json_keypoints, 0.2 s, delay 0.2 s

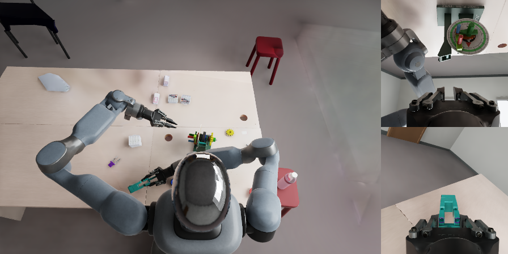R 237 264 88, -26 89 -38, 71 45 55, 36. L 455 104 318, -15 -89 -42, 99 -16 0, 17. Camera -116 27 1247, 52 0 -85, 2 -100 1
{"right": {"points": [268.3, 158.2, 133.9, 216.9, 251.9, 72.5, 256.4, 277.0, 103.2]}, "left": {"points": [473.4, 211.3, 368.3, 473.9, 100.9, 317.7, 437.0, 107.0, 317.8]}}

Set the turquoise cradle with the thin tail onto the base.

{"right": {"points": [277.8, 131.3, 163.8, 241.1, 229.5, 104.5, 250.4, 239.7, 119.0]}, "left": {"points": [473.3, 211.5, 368.1, 473.3, 101.1, 317.6, 437.4, 107.1, 317.6]}}
